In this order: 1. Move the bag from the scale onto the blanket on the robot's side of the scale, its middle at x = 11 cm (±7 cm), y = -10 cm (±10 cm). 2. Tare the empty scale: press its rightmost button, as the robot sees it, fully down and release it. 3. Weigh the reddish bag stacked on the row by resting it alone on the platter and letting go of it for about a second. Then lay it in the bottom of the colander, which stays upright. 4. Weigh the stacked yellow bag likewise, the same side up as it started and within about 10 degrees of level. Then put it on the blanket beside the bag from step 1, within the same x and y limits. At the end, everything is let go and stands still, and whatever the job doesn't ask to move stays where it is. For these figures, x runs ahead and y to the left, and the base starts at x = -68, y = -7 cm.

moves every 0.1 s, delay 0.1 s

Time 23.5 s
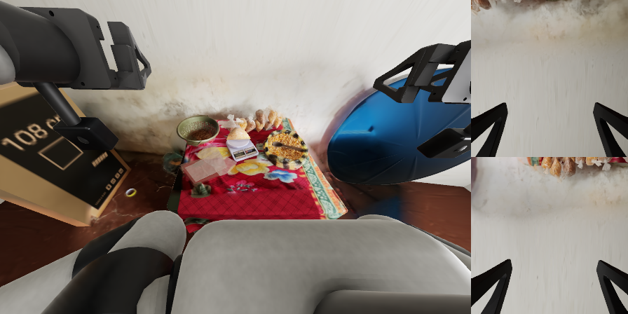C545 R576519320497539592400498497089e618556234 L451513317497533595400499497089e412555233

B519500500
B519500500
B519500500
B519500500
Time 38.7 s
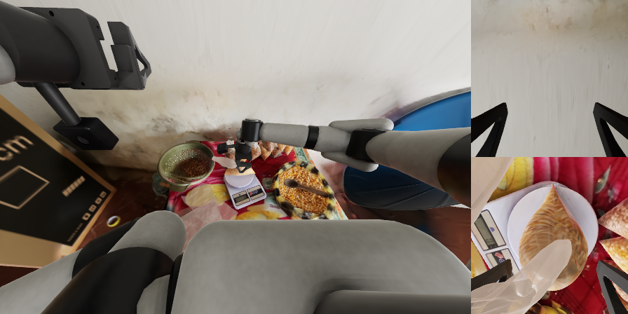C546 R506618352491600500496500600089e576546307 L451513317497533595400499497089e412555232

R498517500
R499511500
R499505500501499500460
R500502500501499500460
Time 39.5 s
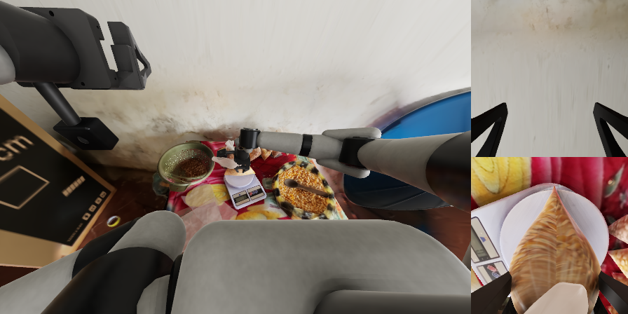C546 R505625352491600500495500600057e575551307 L451513317497533595400499497089e412555232

R501500500501500499460
hold
hold
hold
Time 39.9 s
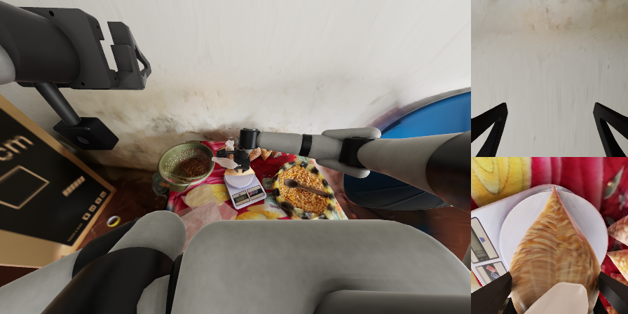C546 R505625352491600500495499600056e575551307 L451513317497533595400499497089e412555232

hold
R500495500
R501491500
R501481493499497500490
R499470487500494501490
R501476469500484501490
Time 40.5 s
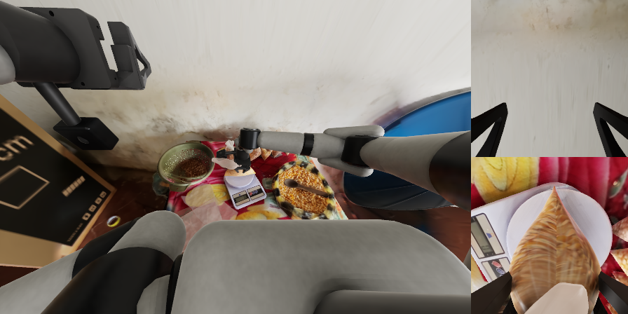C546 R505622349492600499491500600056e577549306 L451513317497533595400499497089e412555232

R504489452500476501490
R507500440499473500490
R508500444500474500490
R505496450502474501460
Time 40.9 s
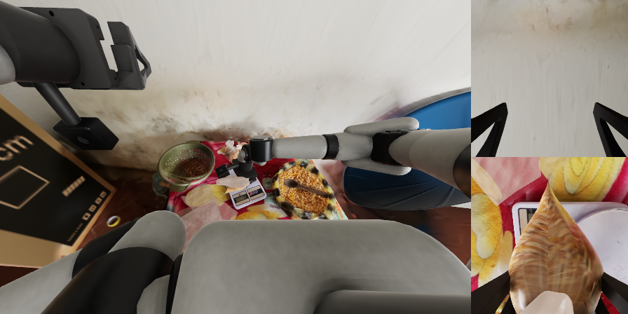C546 R507620327493600494459503591060e586542302 L451513317497533595400499497089e412555232

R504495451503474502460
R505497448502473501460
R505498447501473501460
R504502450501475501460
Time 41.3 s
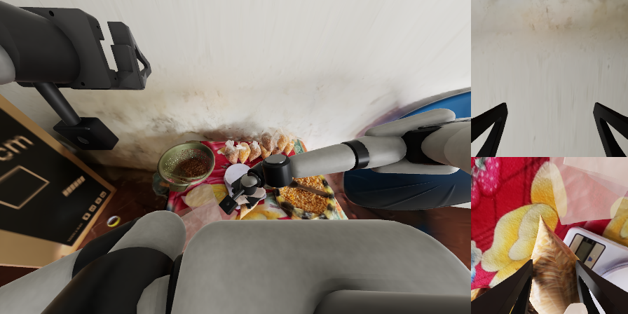C546 R510621304495600493427501568034e592535298 L451513317497533595400499497089e412555232

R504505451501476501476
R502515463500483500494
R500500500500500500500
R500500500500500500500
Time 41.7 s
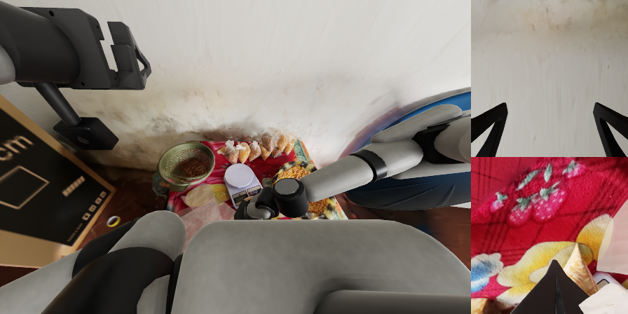C546 R513625287497600491411502546000e592532296 L451513317497533595400499497089e412555232

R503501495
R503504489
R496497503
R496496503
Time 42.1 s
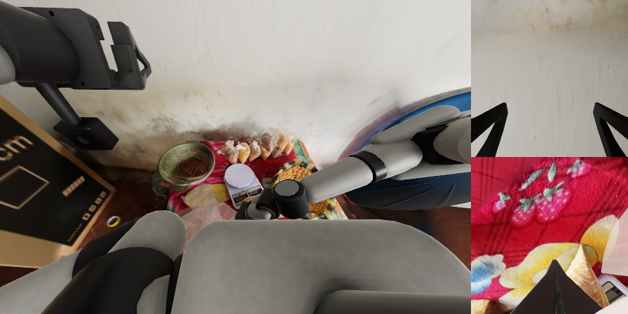C546 R514626286499600490411503546000e592532296 L451513317497533595400499497089e412555232

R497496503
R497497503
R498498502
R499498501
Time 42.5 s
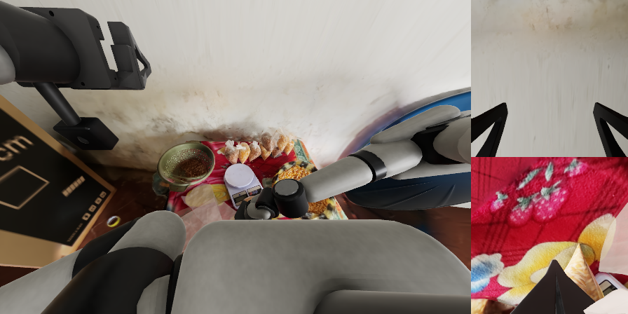C546 R514626287498600491411502546000e592532296 L451513317497533595400499497089e412555232

R499498501
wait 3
R500493500
R500488500
R500472499
R502462500
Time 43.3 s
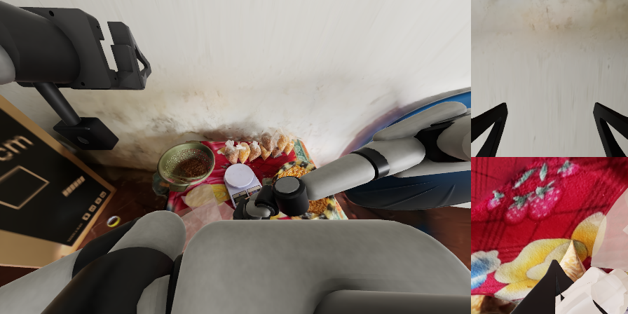C546 R512622287497600492411501545000e592529296 L451513317497533595400499497089e412555232

R502456508503502498519
R504457513505505496519e500462489
R504467516506506496540e494466494
R502477520508506496527
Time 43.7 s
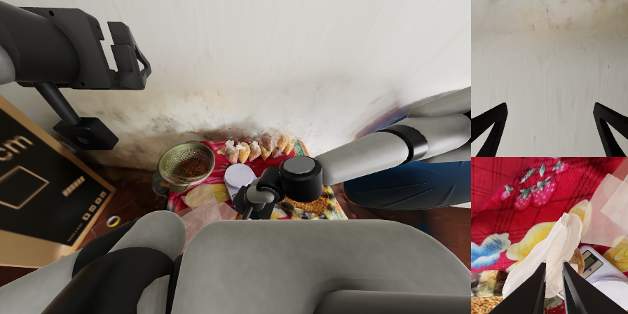C546 R512606291499600497412500548022e594518292 L451513317497533595400499497089e412555232

R502487517507507495539
R502489514506506495526
R500492512505505496532e486484503
R501494512505505497520e485483502
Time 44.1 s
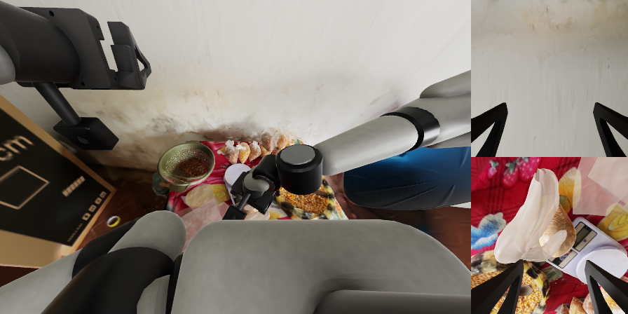C546 R513600299504600507417499556068e590512292 L451513317497533595400499497089e412555232

R501496511505503497517
R502498506502503498509
R502500502500502499505
R503501500
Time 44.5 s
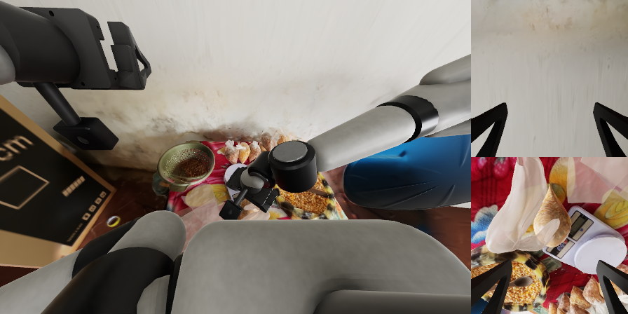C546 R512598302506599512419498559088e586508293 L451513317497533595400499497089e412555232

R503500500
R503501500
R502501499
R502501499
R502500500
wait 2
R502503502499500500500
R503507504498499501500
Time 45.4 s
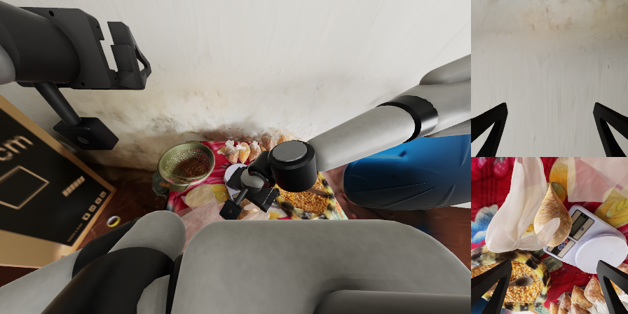C546 R513598303507599512420498560089e587509293 L451513317497533595400499497089e412555232

R505518507495497502500
R508526510493495504500
R509533514493496505500e509512499
R509536513492496505500e505514502
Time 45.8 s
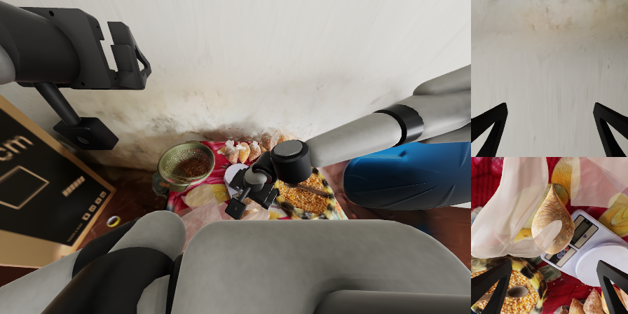C546 R515606306503600505417500556089e589512293 L451513317497533595400499497089e412555232

R506534507494497503500
R502532501497498501500
R499531497
R497529497
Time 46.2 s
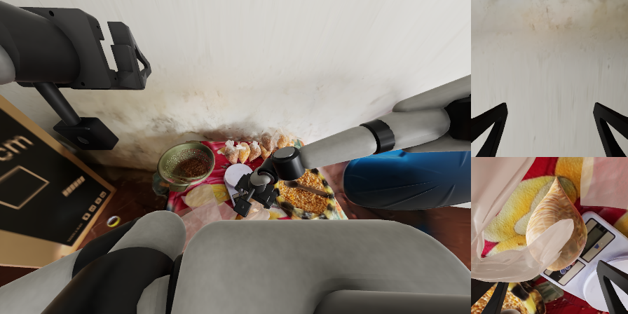C546 R518620310500600498416501554089e590519295 L451513317497533595400499497089e412555232

R497526497
R497523498
R498516499
R499510498
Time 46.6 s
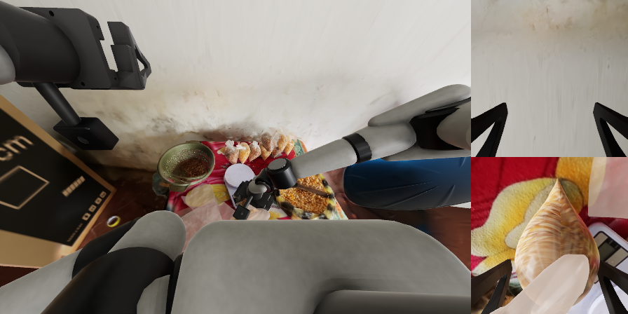C546 R517630309500600497416501554089e588526298 L451513317497533595400499497089e412555232

R498504500500499501460
R498501500501499501460
R499500501501499501460
R498499500501499501460
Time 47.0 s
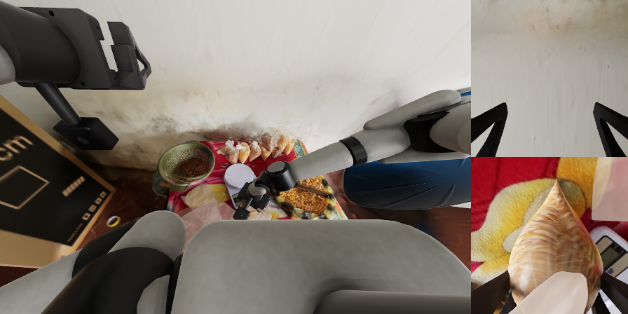C546 R517632309500600497416501554059e587527299 L451513317497533595400499497089e412555232

R498499500501499500460
R498499499501499500460
R498499499500499501460
R499499500500499500460
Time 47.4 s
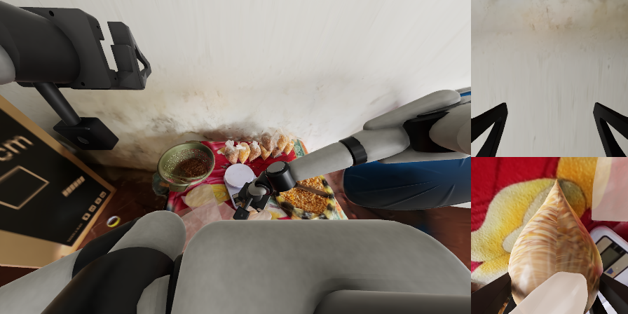C546 R517632309500600498416501554056e587527299 L451513317497533595400499497089e412555232

hold
R499496499
R499492499
R500483496
R499476492
R498481479498497501490
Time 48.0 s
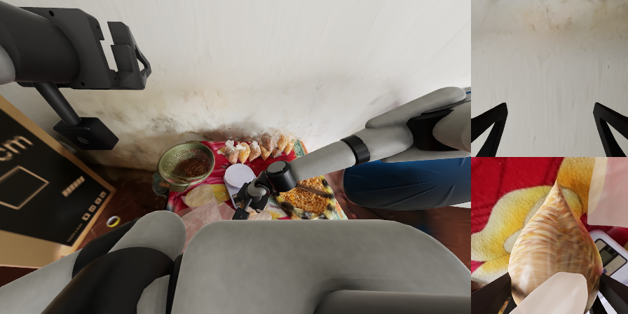C546 R516629307499600498414500551056e587526299 L451513317497533595400499497089e412555232

R495488468497495501490
R493496458496494501490
R491499458497494502490
R491506468498494502490
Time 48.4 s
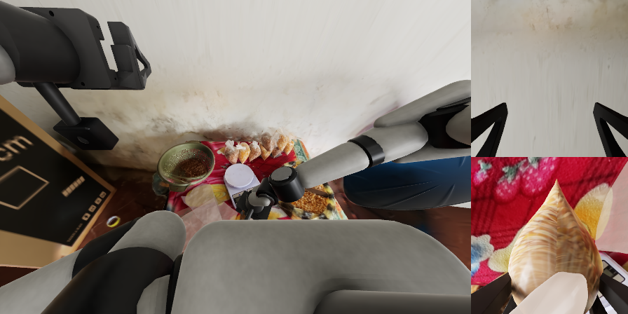C546 R515626294498600494411501546056e588524298 L451513317497533595400499497089e412555232

R493513475498495501490
R496516488
R498516497
R500511502
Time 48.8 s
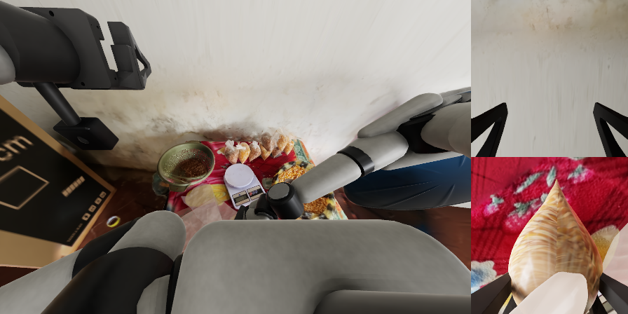C546 R513631285497600492409501541056e585528300 L451513317497533595400499497089e412555232

R500506501
R500502499500500500535
R501502500500500500535
R501501500499500500531
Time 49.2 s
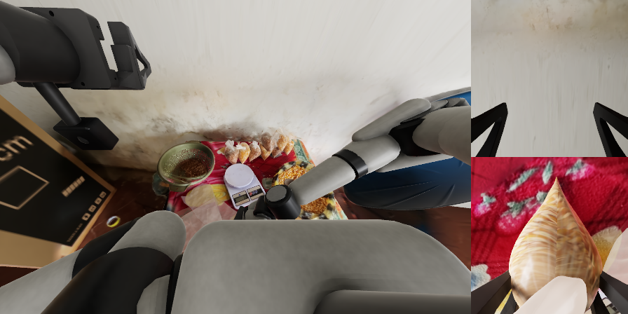C546 R512633286497600492409500541069e584530301 L451513317497533595400499497089e412555232

R502500501500501499511
hold
hold
hold
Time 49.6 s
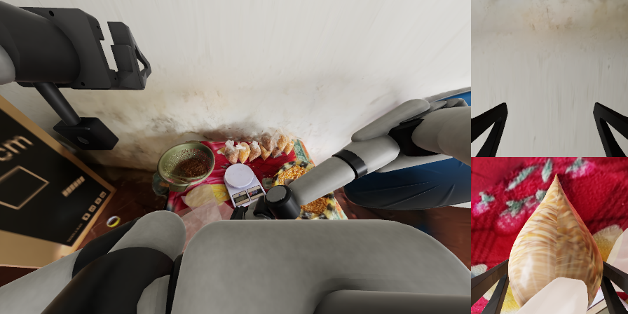C546 R512634286497600493409500542089e584530301 L451513317497533595400499497089e412555232

hold
R501495499
R501489500
R501476501
R502465504
R504459516502496500491
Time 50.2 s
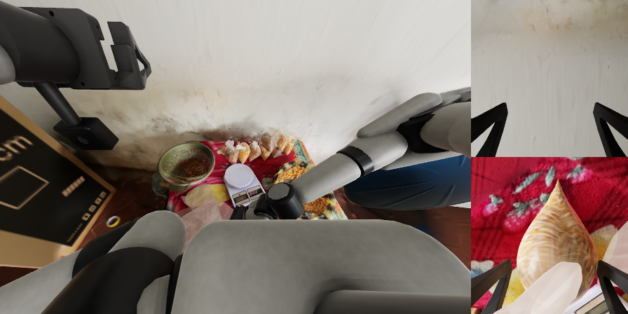C546 R512628285497600492409500541089e585526299 L451513317497533595400499497089e412555232

R510459525504492499491
R516477541508486499471
R518494548509481499477
R521503555510480498465
